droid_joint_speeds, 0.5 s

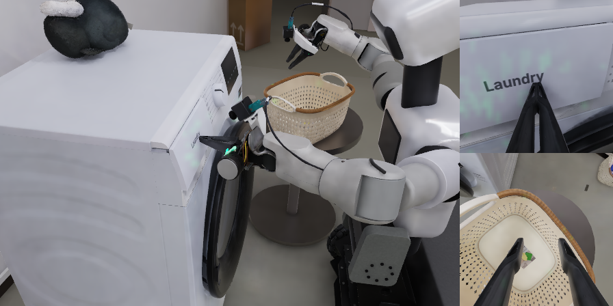R joints -109 -100 88 15 82 31 70, 251 -462 735, 57 -13 -81, 15 -95 26, 35. L joints -110 51 -107 0 -107 21 -4, 434 134 798, 93 -35 -6, -35 -93 -3, 0. Camera 324 762 1190, 8 -83 -56, -100 -10 0

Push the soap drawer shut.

[0.00, 0.00, 0.00, 0.00, 0.00, 0.00, 0.00, 0.13, -0.03, 0.02, 0.01, -0.03, 0.00, 0.01, 0.03, 1.00]
